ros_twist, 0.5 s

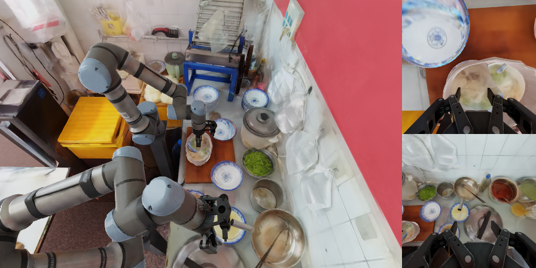R 376 -376 409, 45 -4 -89, -1 -100 4, 87. L 306 175 64, 0 0 -100, -3 -100 0, 69. Camera 321 -504 1091, 0 58 -81, 100 1 0

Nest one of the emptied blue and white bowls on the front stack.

right_twist: {linear: {x: 0.000, y: 0.000, z: 0.000}, angular: {x: 0.00, y: 0.00, z: 0.00}}
right_gripper: {position: 0.087}
left_twist: {linear: {x: -0.003, y: 0.028, z: 0.125}, angular: {x: 0.00, y: -0.02, z: 0.09}}
left_gripper: {position: 0.068}
